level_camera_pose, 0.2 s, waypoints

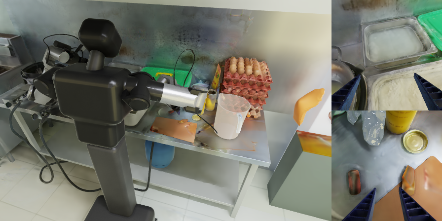R 77 826 1061, 41 86 30, 59 0 -80, 43. L -524 610 1330, 40 54 74, 87 3 -49, 103. Camera 886, 0 61 79, 100 0 0
R519706515541586530559500420043 L369653582540554574587503451103

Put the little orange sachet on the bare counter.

R521707511542586529557500418044
